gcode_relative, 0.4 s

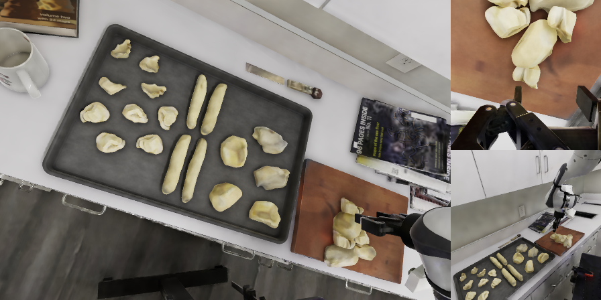R 397 -369 131, 22 1 -98, 0 100 1, 64. Camera 449 200 724, 19 -32 -93, -7 -95 32

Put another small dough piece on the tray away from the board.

G91 G1 X-2.4 Y-3.9 Z0.6 A0.0 B0.0 C0.0 S63.5
